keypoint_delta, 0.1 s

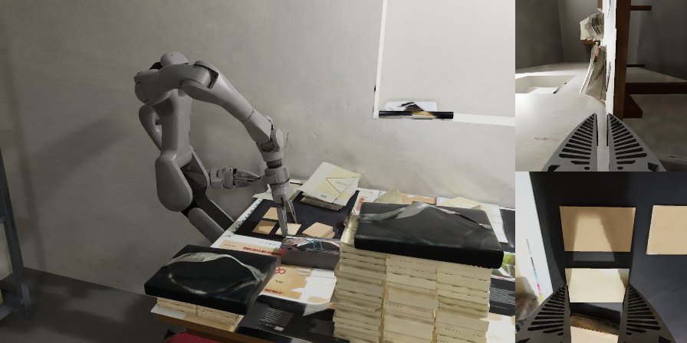R 117 787 1558, 23 97 -8, 34 0 94, 97. L -3 782 2029, 99 1 -15, -1 100 0, 16. Camera 806, 0 34 94, 100 0 0

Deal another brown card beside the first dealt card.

R498502501501500504498501495 L500500500500504500500495500
